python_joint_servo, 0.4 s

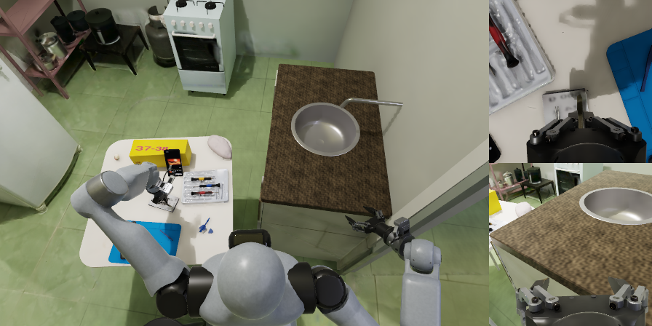R joints -132 50 109 123 51 -34 -56, 294 -435 242, 74 34 -58, 41 -91 -1, 90. L joints 110 55 -30 -93 -35 -13 35, 446 388 55, 0 -1 -100, -90 43 0, 8. Camera -110 8 1317, 52 -1 -85, -4 -100 -2
right.servo_j([-2.298, 0.877, 1.897, 2.142, 0.897, -0.601, -0.974])
right.gripper.move(0.090)
left.servo_j([1.919, 0.958, -0.529, -1.618, -0.605, -0.231, 0.608])
left.gripper.move(0.008)

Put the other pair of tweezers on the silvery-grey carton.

left.servo_j([1.976, 0.949, -0.540, -1.548, -0.623, -0.241, 0.610])
left.gripper.move(0.000)
